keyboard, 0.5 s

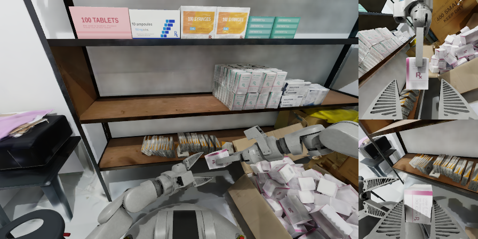R 206 494 496, -64 66 41, 71 28 65, 64. L 118 510 470, 79 18 58, 33 68 -66, 103. Base. Camera 387, 0 49 87, 100 0 0

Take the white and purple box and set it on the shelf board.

R> x3 L> d32 f7 w27 e1 x11
